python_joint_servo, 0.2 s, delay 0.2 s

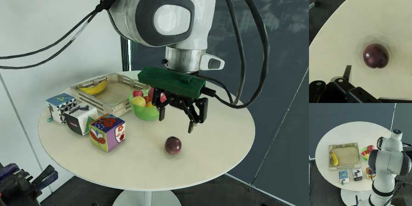R joints -20 16 -7 -121 3 136 -27, 513 -254 101, -1 1 -100, -1 100 1, 88. Camera 156 -412 387, 73 48 -49, 56 -83 3
arm.servo_j([-0.342, 0.276, -0.122, -2.118, 0.047, 2.379, -0.480])
arm.gripper.move(0.088)

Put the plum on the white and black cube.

arm.servo_j([-0.347, 0.343, -0.120, -2.144, 0.063, 2.477, -0.495])
